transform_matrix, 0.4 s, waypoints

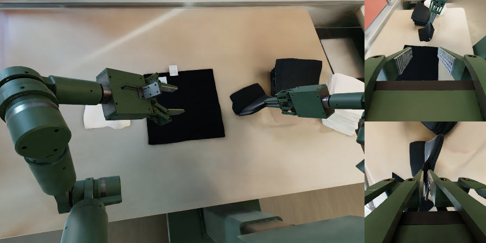R 462 -143 112, 39 20 -90, -80 -42 -43, 9. L 431 239 272, 19 -71 -68, -98 -17 -10, 59. Camera 214 308 774, 29 -15 -95, -13 -99 12
right matrix: 0.465 -0.797 0.385 0.462 -0.885 -0.421 0.197 -0.143 0.005 -0.433 -0.902 0.112; gripper: 0.009
left matrix: 0.042 -0.981 0.189 0.431 -0.687 -0.166 -0.708 0.239 0.726 -0.100 -0.681 0.272; gripper: 0.059

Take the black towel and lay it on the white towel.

right matrix: 0.478 -0.711 0.516 0.517 -0.878 -0.388 0.280 -0.103 0.001 -0.587 -0.809 0.239; gripper: 0.000
left matrix: 0.042 -0.981 0.189 0.431 -0.686 -0.166 -0.709 0.239 0.727 -0.100 -0.680 0.272; gripper: 0.060
